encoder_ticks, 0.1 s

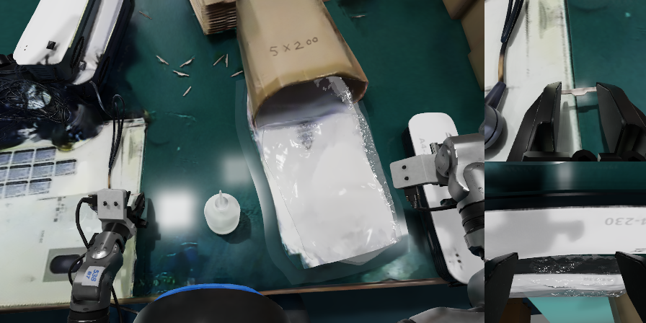R joints -74 -88 73 23 -7 1 75, 266 -406 138, 2 -39 -92, 100 -4 4, 77. L joints -2 35 10 -23 -35 45 4, 302 222 32, 85 -8 -53, -10 -100 0, 27. Camera 107 -12 678, 38 -2 -92, -5 -100 0
1207,1043,2874,2308,1971,2061,2902,77,2027,2451,2159,1785,1655,2561,2092,27

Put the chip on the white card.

1207,1043,2874,2308,1971,2061,2902,77,2186,2508,2243,1770,1647,2445,1941,22
